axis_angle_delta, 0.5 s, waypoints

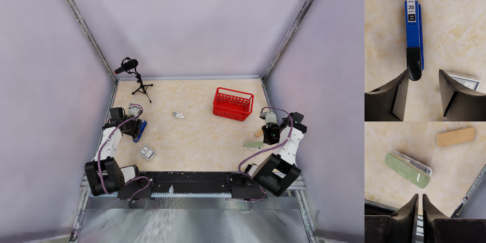R 189 -410 126, 38 14 -91, 35 -94 0, 7. L 267 323 103, 51 -21 -83, -35 -94 2, 46. Camera -159 18 973, 49 3 -87, 0 -100 -3

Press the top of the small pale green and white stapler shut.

right position: 0.2 -0.2 0.0; rotation: -0.81 -0.30 -0.51 0.8; gripper: 0.8
left position: 1.7 -2.7 2.4; rotation: 0.02 -0.18 0.98 2.0; gripper: 8.8
